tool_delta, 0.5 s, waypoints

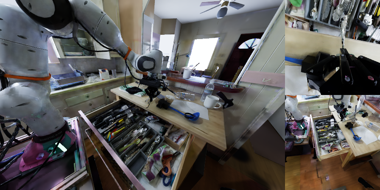R 80 326 557, -2 100 -2, -86 -1 50, 5. Camera 405, 1 46 89, 100 -3 0

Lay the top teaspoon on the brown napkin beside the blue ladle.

R404515498501506499495
